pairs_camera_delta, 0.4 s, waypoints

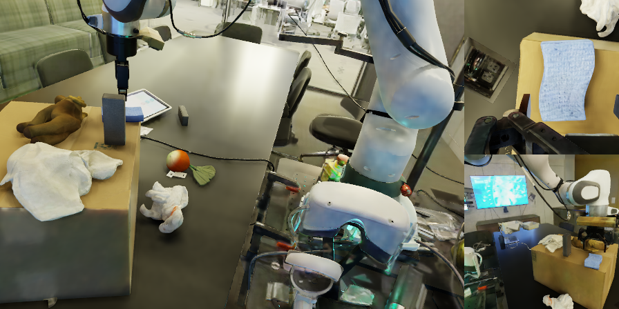R -308 -168 889, -15 85 51, 30 53 -79, 85. Camera 690, 16 -85 -51

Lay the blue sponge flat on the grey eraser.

position x=-9 y=+51 z=+31 rotation rx=-0.3 ry=+1.2 rz=+0.8 grip=-1
